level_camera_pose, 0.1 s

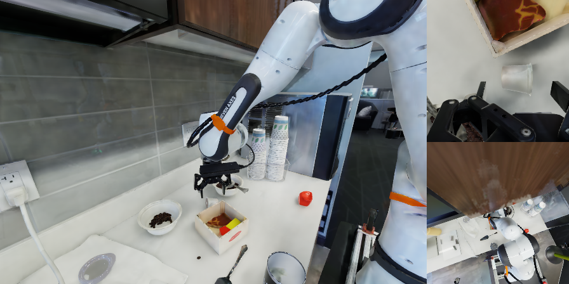R -8 424 601, 1 100 0, -97 1 -22, 84. Camera 485, 0 30 95, 100 2 0
R498606400501600500403501478084

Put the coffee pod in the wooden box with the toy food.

R497610401500600500402500478084
